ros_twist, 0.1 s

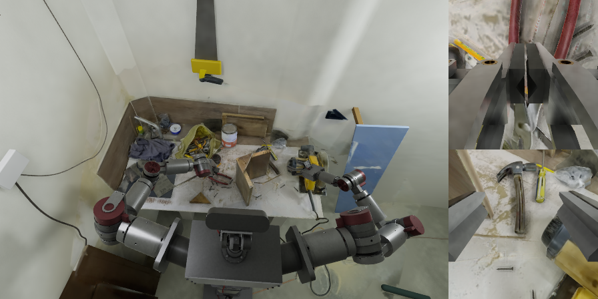R 501 -334 224, 62 44 -65, 57 -82 0, 59. L 502 124 54, 23 -17 -96, -95 17 -26, 2. Camera -183 17 1441, 53 4 -85, 6 -100 -1

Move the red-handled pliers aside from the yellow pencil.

right_twist: {linear: {x: 0.000, y: 0.000, z: 0.000}, angular: {x: 0.00, y: 0.00, z: 0.00}}
right_gripper: {position: 0.060}
left_twist: {linear: {x: -0.050, y: 0.031, z: 0.005}, angular: {x: 0.12, y: 0.19, z: -0.32}}
left_gripper: {position: 0.023}
